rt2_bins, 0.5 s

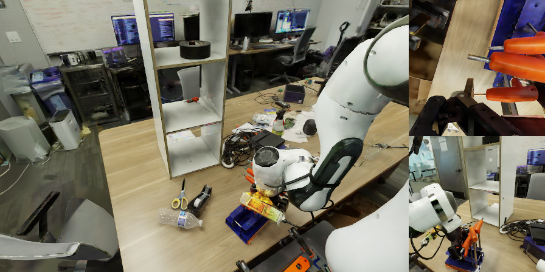R 347 -84 133, 6 -31 -95, 91 41 -8, 70. Camera 28 368 832, 73 -36 -59, -44 -90 0

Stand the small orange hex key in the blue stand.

0 128 128 121 128 128 128 85
